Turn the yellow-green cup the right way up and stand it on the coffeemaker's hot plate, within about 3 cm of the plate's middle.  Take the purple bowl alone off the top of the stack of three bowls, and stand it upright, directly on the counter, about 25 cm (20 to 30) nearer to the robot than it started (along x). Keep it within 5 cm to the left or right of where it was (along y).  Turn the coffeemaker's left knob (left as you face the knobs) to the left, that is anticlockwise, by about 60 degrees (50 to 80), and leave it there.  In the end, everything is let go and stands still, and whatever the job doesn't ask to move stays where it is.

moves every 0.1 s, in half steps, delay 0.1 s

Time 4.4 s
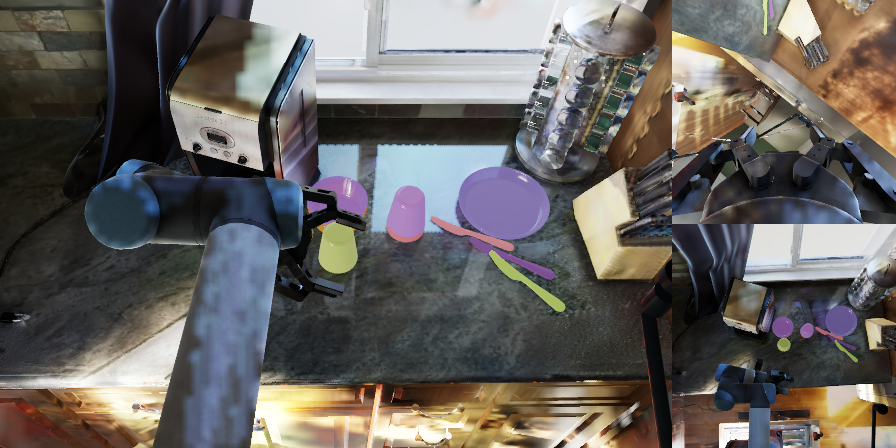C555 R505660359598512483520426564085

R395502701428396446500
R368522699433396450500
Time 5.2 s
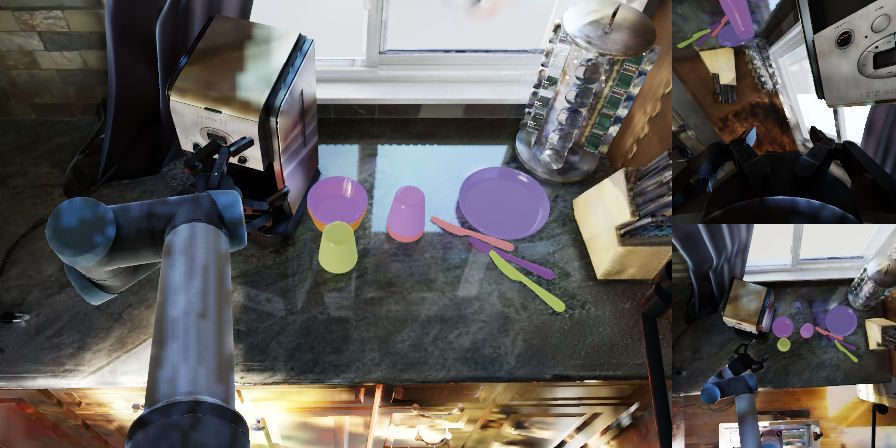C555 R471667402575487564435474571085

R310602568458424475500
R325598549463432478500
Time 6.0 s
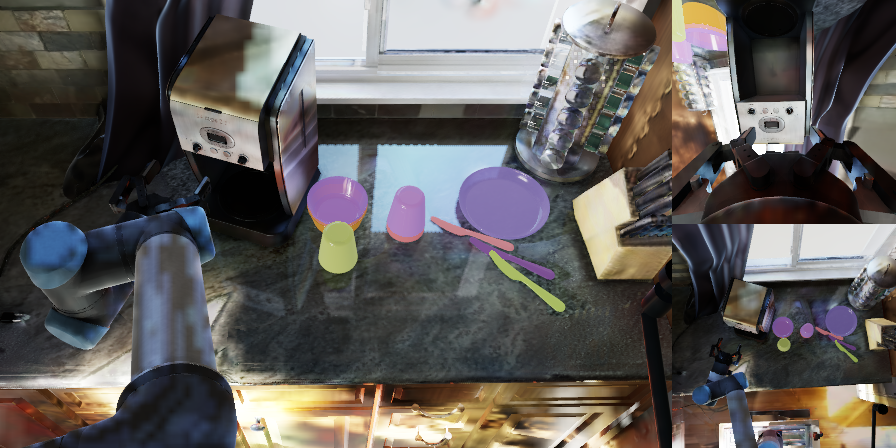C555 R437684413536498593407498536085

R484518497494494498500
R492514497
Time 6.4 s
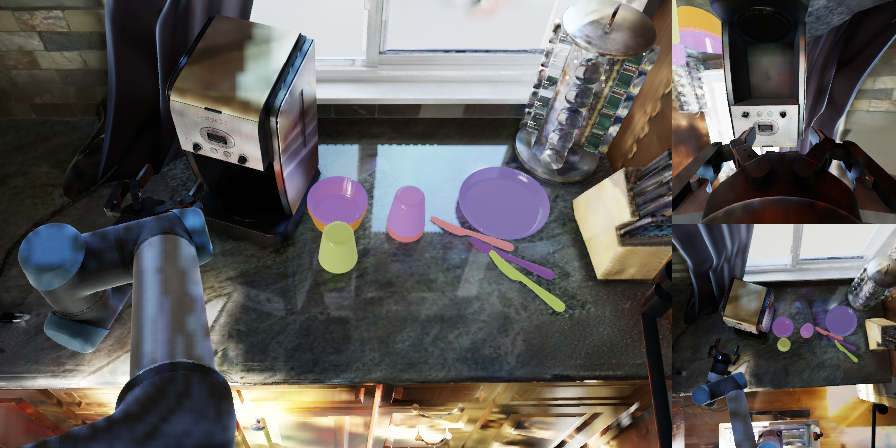C555 R435685413534500594406499534085

R498508498
R498506498
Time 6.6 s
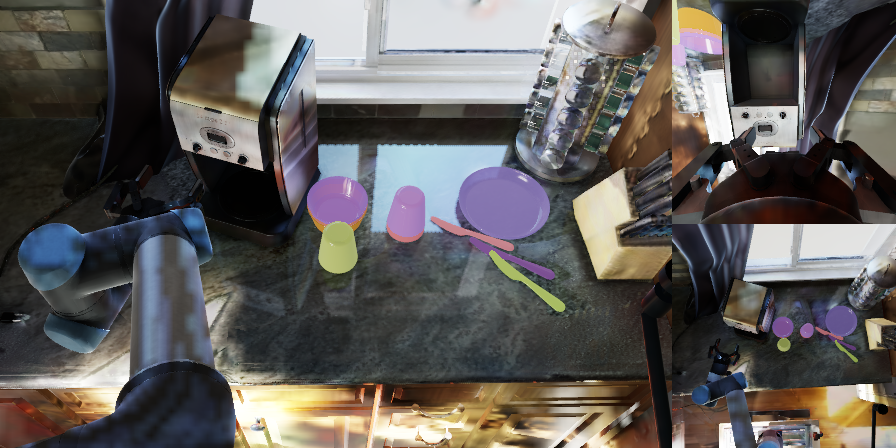C555 R435686413534500594406500534085

R500504498
hold
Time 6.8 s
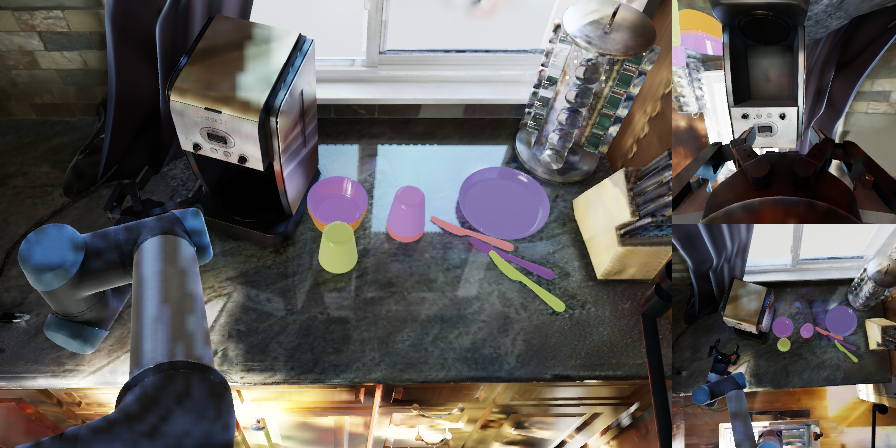C555 R435686412534501594406500534085

hold
hold
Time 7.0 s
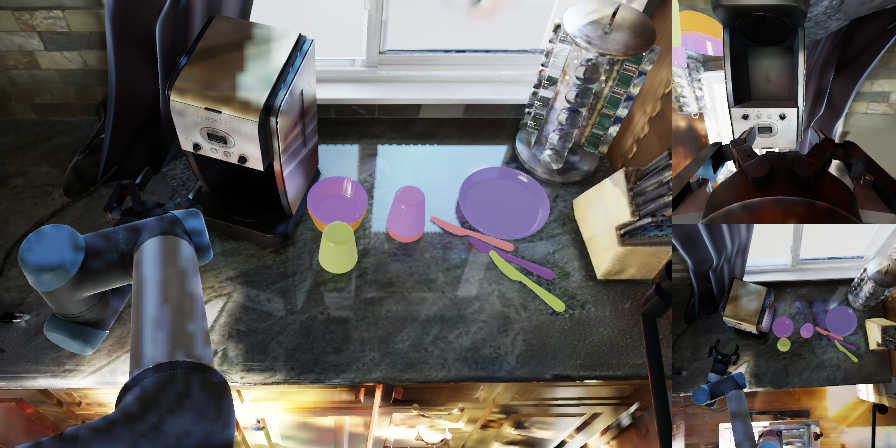C555 R435687412534501594406500534085

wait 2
R510498529
R529502582
R543502609
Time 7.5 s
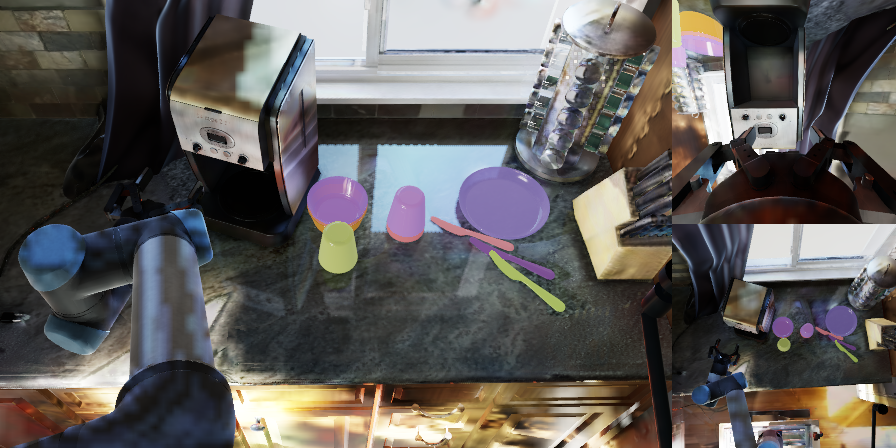C555 R435687414534501594406500534085

R538502598
R531500570
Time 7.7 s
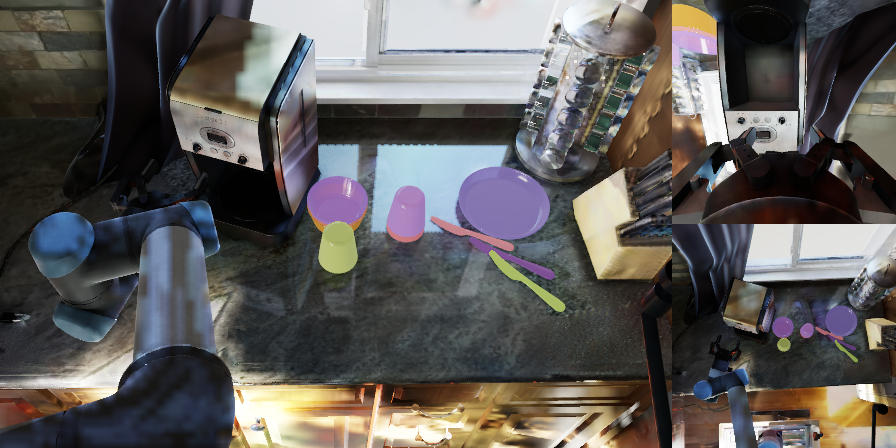C555 R438687421534501594406500534085

R519500541
R511498521
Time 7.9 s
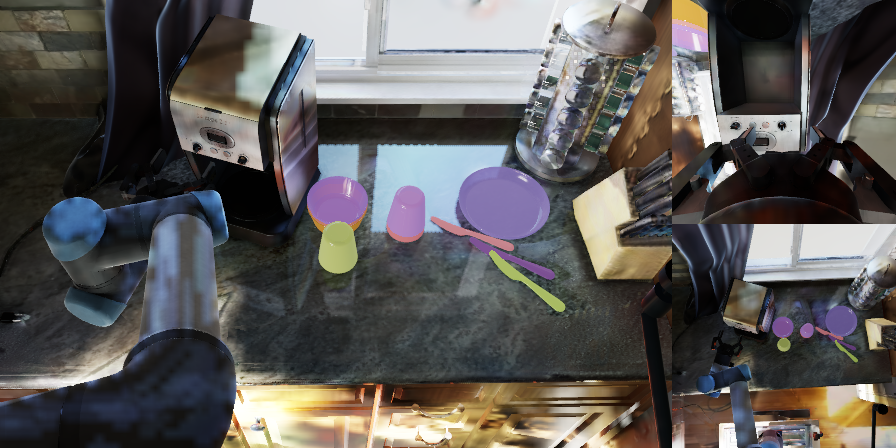C555 R439688425534501594406500534085

R507498512
R505496508
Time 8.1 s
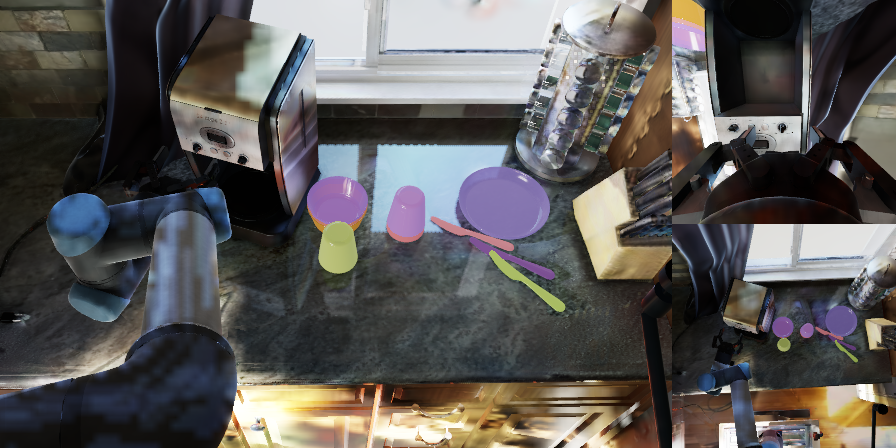C555 R440688425534501594406500534085

R504496506
R502498504
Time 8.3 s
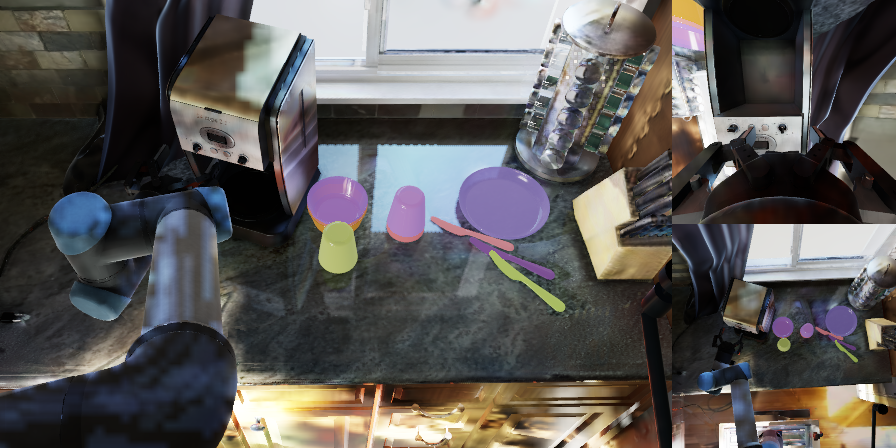C555 R440687426534501594406500534085

hold
hold
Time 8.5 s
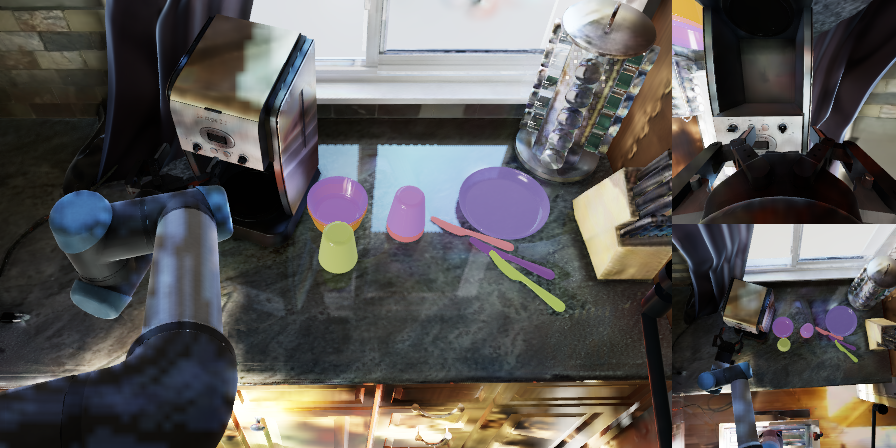C555 R440687426534501594406500534085

hold
hold
R500500498500500498460
